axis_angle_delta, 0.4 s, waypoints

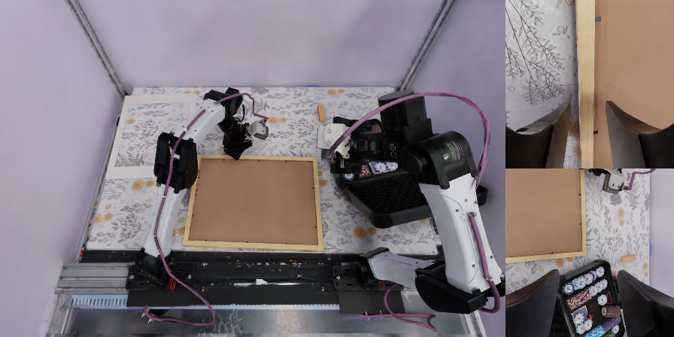R 215 -158 375, 42 67 -61, 85 -5 52, 60. L 422 84 42, -12 -41 -90, -99 4 12, 36. Camera -176 8 954, 50 2 -86, 1 -100 -2

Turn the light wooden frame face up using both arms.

right gripper: 5.9
left position: -0.1 0.2 -2.0; rotation: 0.54 0.73 0.42 1.2; gripper: 3.6
